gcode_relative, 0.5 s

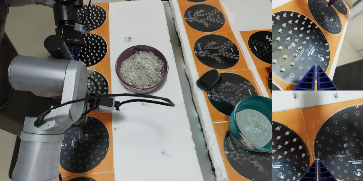R 228 -108 68, 3 10 -99, -12 -99 -10, 4. L 169 90 60, 9 -89 -44, -67 -38 64, 6. Camera 381 -323 643, 3 45 -89, 100 -7 0

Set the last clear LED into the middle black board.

T1 G91 G1 X-38.3 Y35.3 Z-0.4 A-2.7 B12.3 C4.2 S0.2
T2 G91 G1 X0.0 Y0.0 Z0.0 A0.0 B0.0 C0.0 S6.0
